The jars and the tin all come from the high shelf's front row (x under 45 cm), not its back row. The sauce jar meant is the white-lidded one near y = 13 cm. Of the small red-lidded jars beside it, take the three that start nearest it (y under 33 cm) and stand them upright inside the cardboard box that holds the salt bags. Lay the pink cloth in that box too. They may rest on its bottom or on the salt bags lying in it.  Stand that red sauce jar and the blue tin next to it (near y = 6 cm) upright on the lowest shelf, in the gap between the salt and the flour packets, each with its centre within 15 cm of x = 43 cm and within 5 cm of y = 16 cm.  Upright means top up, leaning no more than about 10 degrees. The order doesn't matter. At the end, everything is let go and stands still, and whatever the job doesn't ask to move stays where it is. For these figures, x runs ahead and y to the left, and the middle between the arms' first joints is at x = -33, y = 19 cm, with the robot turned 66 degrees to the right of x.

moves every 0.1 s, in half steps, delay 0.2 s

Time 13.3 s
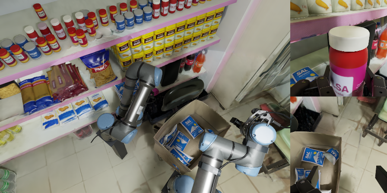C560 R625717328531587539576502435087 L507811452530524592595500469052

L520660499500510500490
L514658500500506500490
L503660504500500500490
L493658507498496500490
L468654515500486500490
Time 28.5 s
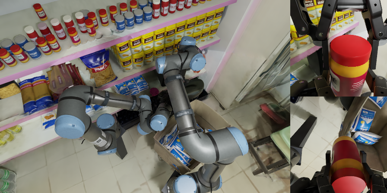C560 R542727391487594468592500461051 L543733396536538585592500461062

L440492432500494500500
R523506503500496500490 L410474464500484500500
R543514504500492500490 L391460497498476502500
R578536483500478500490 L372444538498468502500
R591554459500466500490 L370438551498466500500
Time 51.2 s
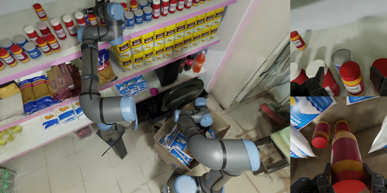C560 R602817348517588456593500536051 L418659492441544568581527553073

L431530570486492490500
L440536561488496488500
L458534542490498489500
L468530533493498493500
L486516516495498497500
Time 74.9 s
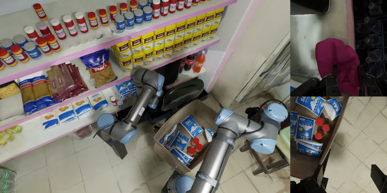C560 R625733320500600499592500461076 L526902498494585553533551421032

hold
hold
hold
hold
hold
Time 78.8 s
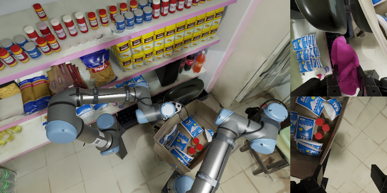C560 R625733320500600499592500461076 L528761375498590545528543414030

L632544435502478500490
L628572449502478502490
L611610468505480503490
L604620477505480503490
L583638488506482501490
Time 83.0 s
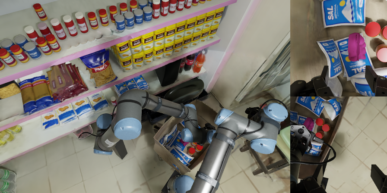C560 R625733320500600499592500461076 L580800348488593534553535423060

L500462500
L500480500
hold
hold
hold
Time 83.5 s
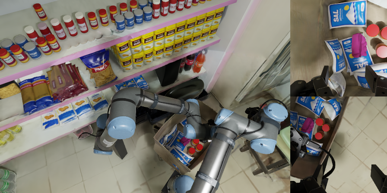C560 R625733320500600499592500461076 L581788348488593534553535423060

hold
hold
hold
hold
hold
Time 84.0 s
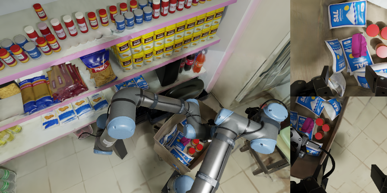C560 R625733320500600499592500461076 L580788348489593534553535423060

hold
hold
hold
hold
hold
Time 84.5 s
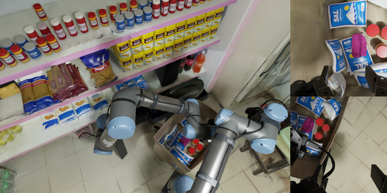C560 R625733320500600499592500461076 L580788348488593534553535423060

done
